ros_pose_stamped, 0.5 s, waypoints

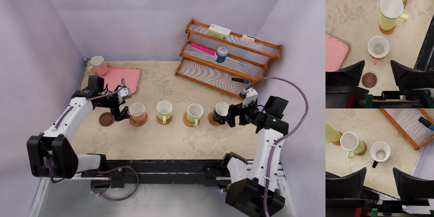R 226 -336 177, 71 26 -66, 34 -94 -1, 85. L 278 194 142, 25 -70 -66, -94 -35 1, 85. Camera -109 11 851, 48 -1 -88, 0 -100 0
right_pose: {position: {x: 0.2255, y: -0.3363, z: 0.1766}, orientation: {x: -0.896, y: -0.155, z: -0.408, w: 0.076}}
right_gripper: {position: 0.0849}
left_pose: {position: {x: 0.2785, y: 0.1937, z: 0.1416}, orientation: {x: 0.750, y: -0.520, z: 0.334, w: 0.237}}
left_gripper: {position: 0.0848}

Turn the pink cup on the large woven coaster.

right_pose: {position: {x: 0.2255, y: -0.3364, z: 0.1767}, orientation: {x: -0.897, y: -0.155, z: -0.407, w: 0.077}}
right_gripper: {position: 0.0858}
left_pose: {position: {x: 0.2890, y: 0.1545, z: 0.0961}, orientation: {x: 0.765, y: -0.515, z: 0.318, w: 0.219}}
left_gripper: {position: 0.0858}
